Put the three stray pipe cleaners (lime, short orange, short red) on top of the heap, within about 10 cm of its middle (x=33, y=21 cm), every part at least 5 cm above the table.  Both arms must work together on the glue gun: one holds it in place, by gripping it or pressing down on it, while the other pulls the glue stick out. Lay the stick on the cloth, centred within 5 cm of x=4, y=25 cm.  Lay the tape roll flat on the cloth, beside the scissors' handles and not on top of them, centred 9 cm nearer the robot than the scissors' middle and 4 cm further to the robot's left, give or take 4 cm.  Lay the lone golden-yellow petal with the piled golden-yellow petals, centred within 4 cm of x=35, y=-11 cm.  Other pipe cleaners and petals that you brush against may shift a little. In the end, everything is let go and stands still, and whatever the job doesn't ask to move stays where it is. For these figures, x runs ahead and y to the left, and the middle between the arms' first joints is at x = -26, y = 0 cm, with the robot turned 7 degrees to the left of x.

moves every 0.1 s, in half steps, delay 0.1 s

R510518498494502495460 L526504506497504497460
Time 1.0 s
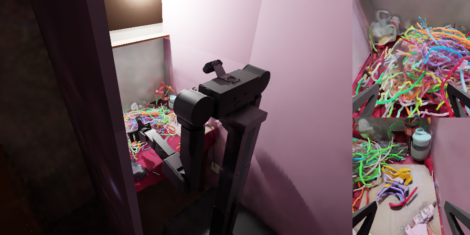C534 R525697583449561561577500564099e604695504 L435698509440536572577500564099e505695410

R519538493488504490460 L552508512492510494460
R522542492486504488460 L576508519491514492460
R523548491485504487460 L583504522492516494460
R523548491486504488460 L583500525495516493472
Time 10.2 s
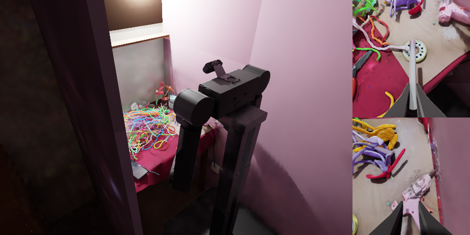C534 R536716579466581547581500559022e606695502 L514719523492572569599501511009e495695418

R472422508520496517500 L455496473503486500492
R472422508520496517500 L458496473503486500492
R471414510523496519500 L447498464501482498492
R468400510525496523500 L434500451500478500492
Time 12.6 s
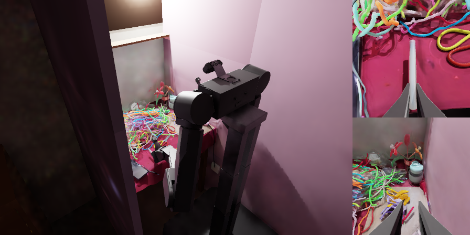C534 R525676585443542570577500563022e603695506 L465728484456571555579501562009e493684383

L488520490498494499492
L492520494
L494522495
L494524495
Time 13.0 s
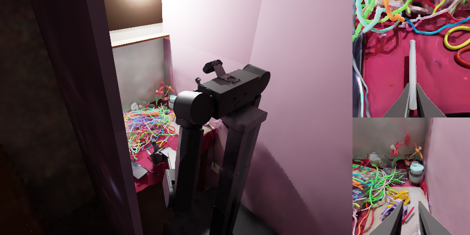C534 R525675585442542570577500563022e603695506 L464730483454570555578502563009e493684382

L495522496
L497516497500496497514
L498510499500496497514
L497506500501496496512
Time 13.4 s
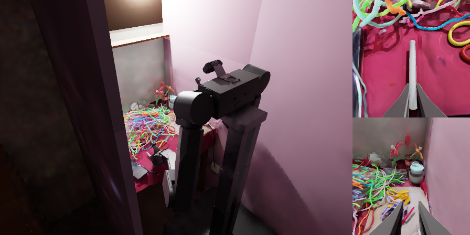C534 R525675585442542570577500563022e603695506 L463732482454570554578503563014e493684382

L497506500
L497506500
L497506500
L500506500
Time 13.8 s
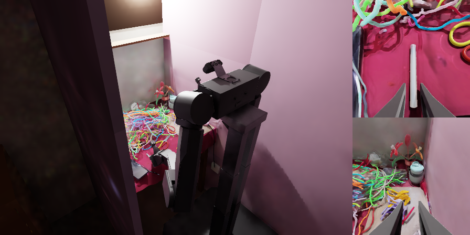C534 R525675585442542570577500563022e603695506 L463733482454571554577502563021e494684382

hold
hold
hold
hold
L505472507498504499540
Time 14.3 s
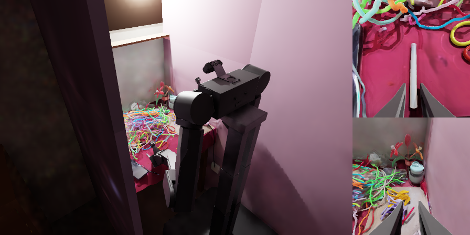C534 R525675585442542570577500563022e603695506 L463733482454571554577501564021e494684383

L510446513498508499540
L522420542502512501540
L535418558499514502523
L547434575501514498511
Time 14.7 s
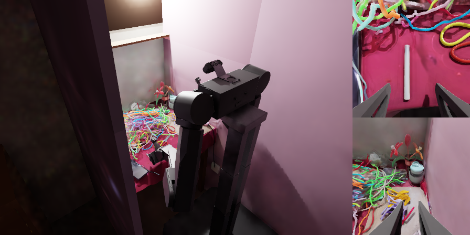C534 R525675585442542570577500563022e603695506 L467727484459576551579502561069e493685385

L551452576504510498500
L555470572501508498500
L553474568498508496500
L550474568497508497500
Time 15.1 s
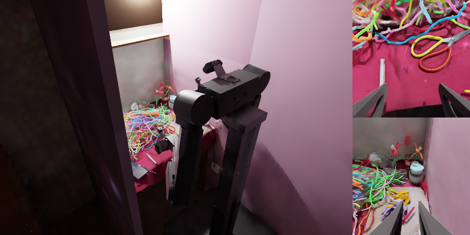C534 R525675585442542570577500563022e603695506 L476720497464578552583501556075e494690396

L546476567498508499500
L551484566497508497500
L548486564496508499500e525518570
L551488566497508497500e529516571
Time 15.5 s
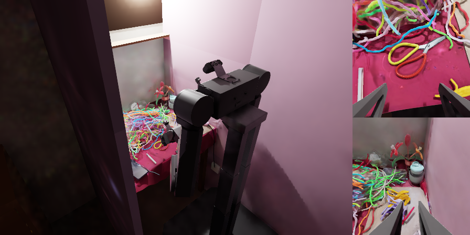C534 R525675585442542570577500563022e603695506 L485716508468580550585501553075e497694409

L551490564497508497500
L551492564494508498500
L548492564493508499500
L551494566494508498500
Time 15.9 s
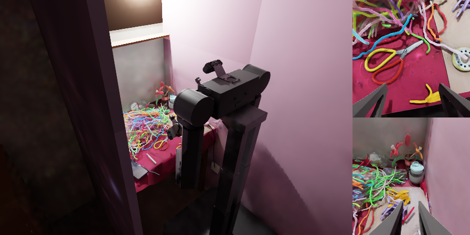C534 R525675585442542570577500563022e603695506 L495715519472583548587500550075e503696423

L550498565493508499500
L550502562493508499500
L550502562493510499500
L546504557493508499500
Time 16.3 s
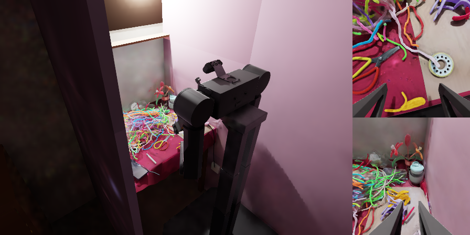C534 R525675585442542570577500563022e603695506 L505716531477586545589499546075e507696436

L539502550494506501500e492488563
L528502539496506502500e481488551
L517510530493508502500
L512520520490502499500
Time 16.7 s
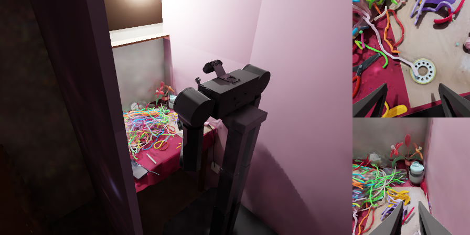C534 R525675585442542570577500563022e603695506 L511717540480588542590500543075e508695447

L514518517490502497500
L510512516493502496500e476488532
L501508514e467488530
L496506515495504506500
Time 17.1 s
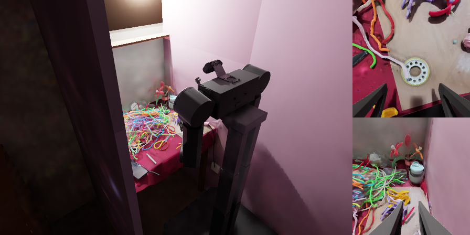C534 R525675585442542570577500563022e603695506 L515720543485592537590498543075e507693452

L496514505492502504500
L498514506493502502500
L501508508e472490521
L501500508e473490519
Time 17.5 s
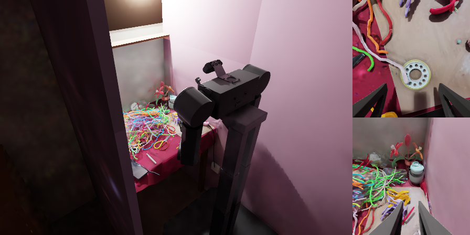C534 R525675585442542570577500563022e603695506 L515723544485593533590499543075e505692455

L492494506499504507500
L487502497
L488502498
L487500500
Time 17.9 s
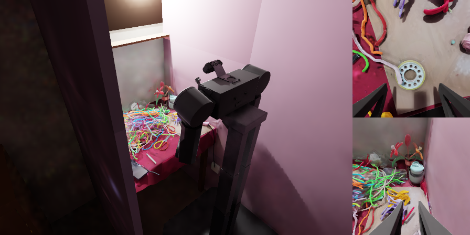C534 R525675585442542570577500563022e603695506 L517723545486593533591499542075e503691457

L487500500
L490500499
hold
hold
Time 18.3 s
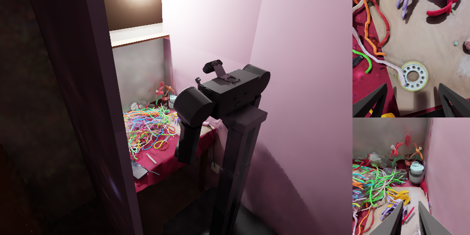C534 R525675585442542570577500563022e603695506 L515723545484593533591500542075e502691457

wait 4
L502518501
L500536503
L504546498
L505542497e492498501
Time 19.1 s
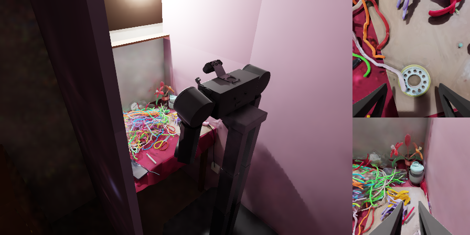C534 R525675585442542570577500563022e603695506 L514726546483593534591502542075e502691457

L508534496e487496503
L500524497
L496518502
L502520501
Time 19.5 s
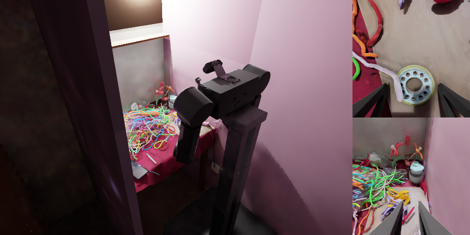C534 R525675585442542570577500563022e603695506 L515732545484593533591501542075e501690458

L503514500e492498504
L504510498e492498504
L503508497499502502470
L502508494500502500470
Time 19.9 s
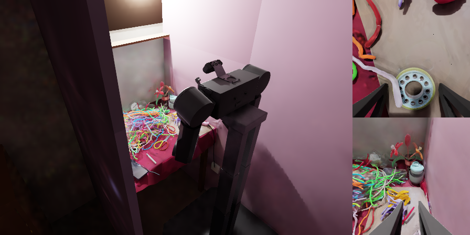C534 R525675585442542570577500563022e603695506 L515733546484593534591501542069e500690459

L501508493498500499482
L497506495498498499488
L498506496498500499488
L499506494498500499488
L506502487
L511498478
L521492465502500501490
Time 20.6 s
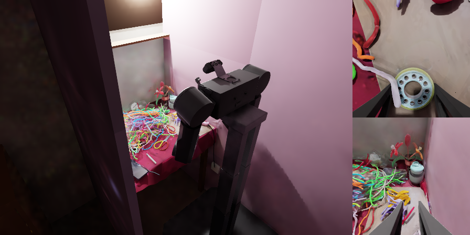C534 R525675585442542570577500563022e603695506 L515733545484593533591501542058e499690458

L532486462504502501490
L537474458507504501490e492508470
L532460459510502501490e485506472
L511434465517504504490
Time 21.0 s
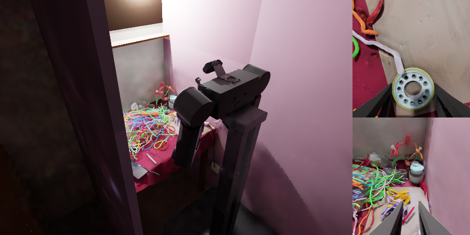C534 R525675585442542570577500563022e603695506 L518732537481592533590502543058e499692452

L501420464520504504490
L505442478514504499490
L511470496508504496490
L515486504
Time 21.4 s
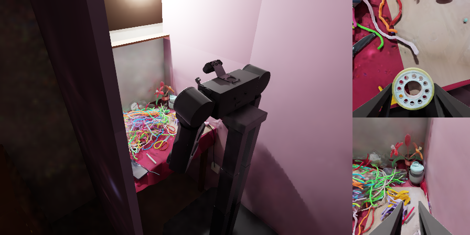C534 R525675585442542570577500563022e603695506 L516723531478589540590503542058e494692446

L515486504
L516486506
L516486506
L513490503
L510494503
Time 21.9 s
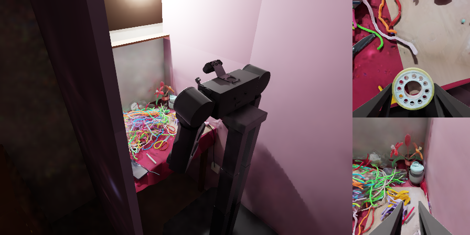C534 R525675585442542570577500563022e603695506 L516722531479589541591502542058e494692446

L509496502
L504498501
hold
hold
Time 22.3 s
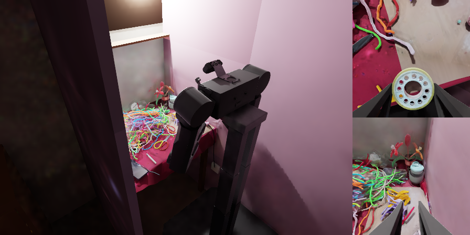C534 R525675585442542570577500563022e603695506 L518721531480589542591501542058e494693446

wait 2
L480498481500498500490
L458498460498496499490
L437502445
L423506439496494502490
L427500444499492502490
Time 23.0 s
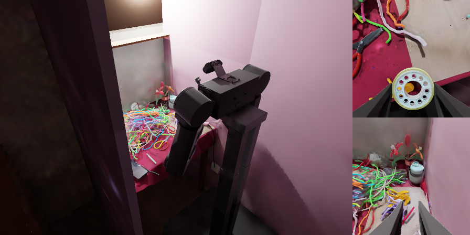C534 R525675585442542570577500563022e603695506 L512721524480589541591500542058e489693440

L451498465
L451500462497496500490
L442500454497494500490
L424498442499492502490
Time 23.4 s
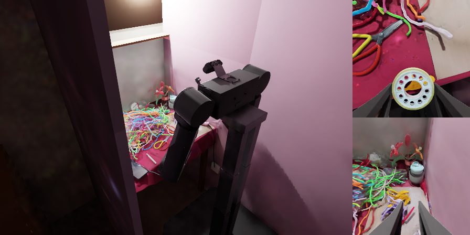C534 R525675585442542570577500563022e603695506 L504721516480589540590500544058e483691431

L443502455497494500490
L447504461499494502490
L445508460498494499490
L431514442496492502490
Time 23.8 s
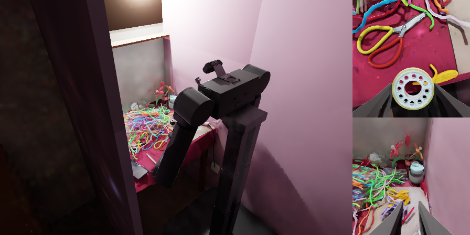C534 R525675585442542570577500563022e603695506 L496722508481590539589499546058e477689422

L428528443493488502490
L442536451491488498490
L453534463493490499490
L455534470493492502490
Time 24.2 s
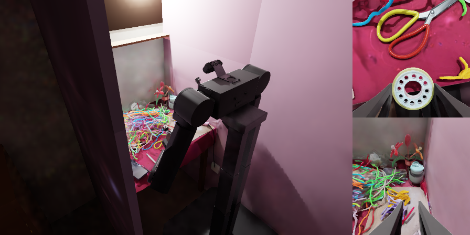C534 R525675585442542570577500563022e603695506 L487726499481592535586499551058e474687413

L462538474492492501490
L470536480493494502490
L475534487496496502490
L479522488
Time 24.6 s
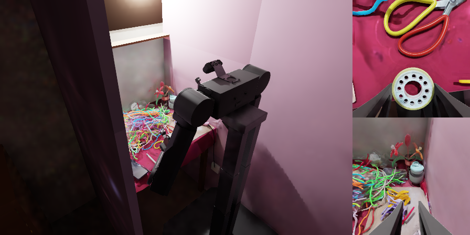C534 R525675585442542570577500563022e603695506 L484732497481593533585499553058e473686410

L479512488496496502490
L481504492497496503514
L480504493497496503513
L481504495497496503510
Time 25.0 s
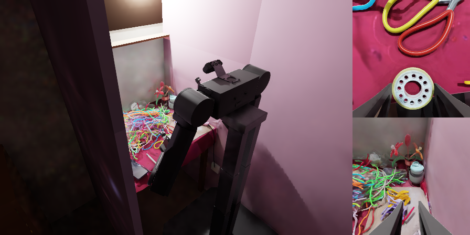C534 R525675585442542570577500563022e603695506 L484734496481593532585499553064e474686409

L481504495
L485502496
L488502495
L490472499506500505500
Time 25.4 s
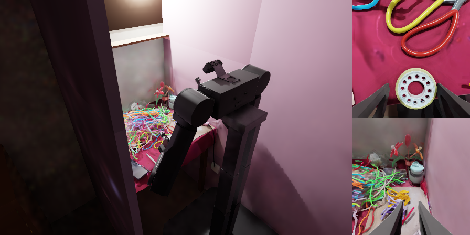C534 R525675585442542570577500564022e603695506 L483734495480593531584500554069e474686409

L490442502511500509500
L488418508519498511500
L487412513522496511500
L471418510526490516500
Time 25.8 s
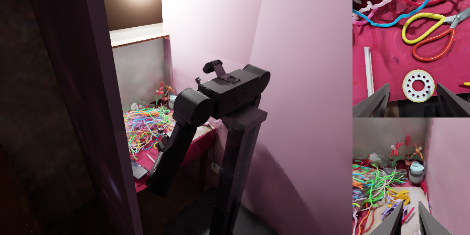C534 R525675585442542570577500564022e603695506 L479724495473589537583502556069e472685407

L453422510527484520500
L445430504525480520500
L448432503525480520500e513504487
L446432502526480522500e515506489
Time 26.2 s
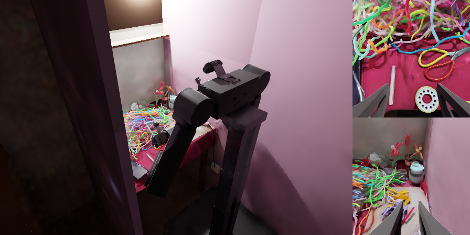C534 R525675585442542570577500564022e603695506 L468709497454576546575505566069e471684406

L448434503527480517500
L451432509529480519500
L447428508529480522500
L474456509518490510500
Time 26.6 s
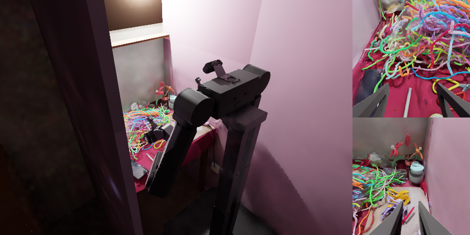C534 R525675585442542570577500564022e603695506 L455697496436558550563504577069e472684404

L496480507506498502500
L505488509
L505488512
L505488512
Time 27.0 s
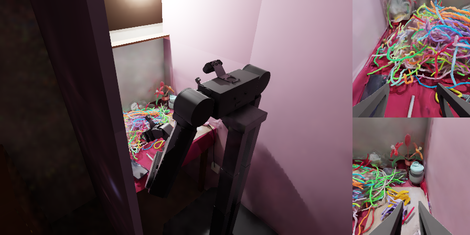C534 R525675585442542570577500564022e603695506 L452694496432555549561503579069e472684404

L507490511
L505492507
L505496504
L503496503
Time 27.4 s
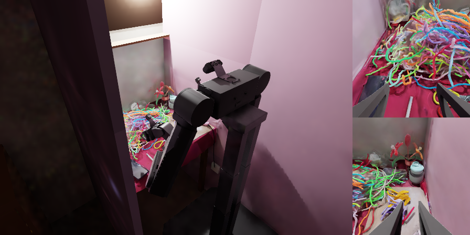C534 R525675585442542570577500564022e603695506 L453693497433554550561502579069e472684405

hold
hold
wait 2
R491506495500496497500e499500502
R473520480496486492500e496500505
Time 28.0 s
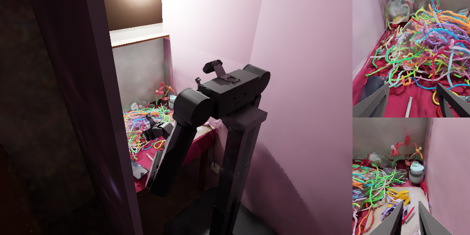C534 R525675585442542570577500564022e603695506 L453693497432554551561502579069e472684405

R446540458494472485500e494500508
R423562433491458480500e492498509
R412586411488448474500e491498511
R413598391489440470500e490498512
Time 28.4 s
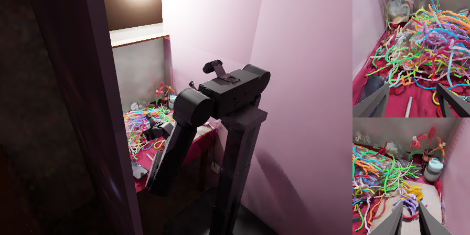C534 R513682574432550554559494580022e602695507 L453693497433554551561502579069e472684405

R423604376488434467500e490498515
R438608362490430465500e489498517
R456606359493428465500e487498518
R479604360491428467500e489498517
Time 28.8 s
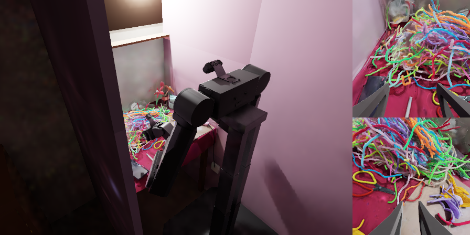C534 R498700547428568515512490599022e599695510 L453693497432554551561502579069e472684405

R499596369494432469500e490498515
R514588384496438471500e491498514
R523576397498446475500e491498514
R526562422498456480500e494498510
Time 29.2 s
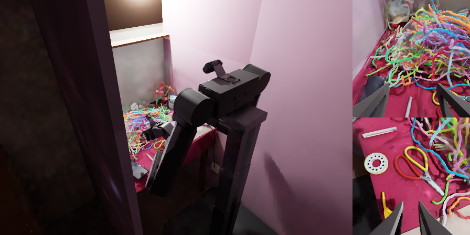C534 R497717521443580482462495592022e597694512 L453693497433554551561502579069e472684405

R527546442497466485500e496498507
R519532471499480489500e499498507
R510518491499492494500e501498506
R507512501
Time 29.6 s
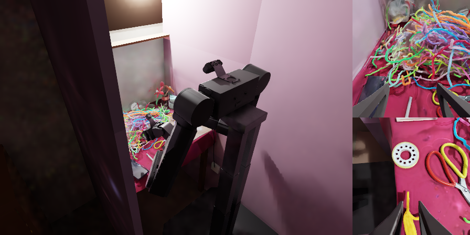C534 R501723510455584470443499582022e596694513 L453693497433554551561502579069e472684405

R507510501
R507510501
R506510502
R506510502
R504508501
